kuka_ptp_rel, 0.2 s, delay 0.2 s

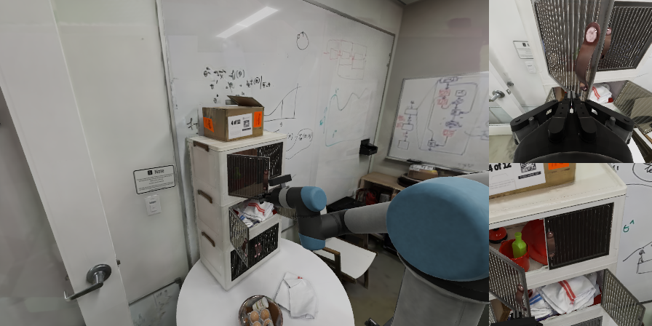R joints -192 -88 125 -194 -75 -6, 616 77 611, 92 7 -38, 8 -100 0, 1. Camera -17 497 1009, 84 -45 -31, -47 -88 -1

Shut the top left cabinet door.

PTP_REL {A1 -1.00, A2 1.15, A3 -1.39, A4 0.57, A5 1.69, A6 -0.56}
GRIP(0.0)
